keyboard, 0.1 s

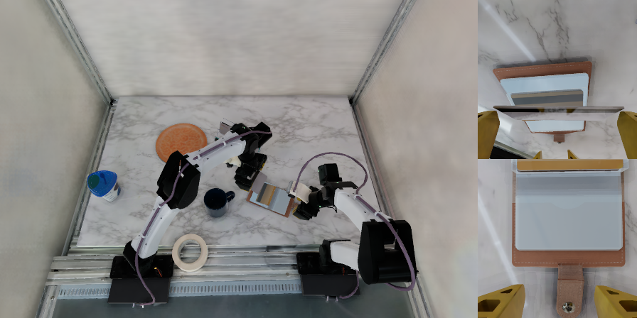R 236 932 364, -42 89 17, 39 1 92, 49. L 78 900 458, 23 97 -12, 48 0 88, 84. Camera 970, 2 86 51, 100 -2 0

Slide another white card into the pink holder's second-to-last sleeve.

R> f3 L> x6
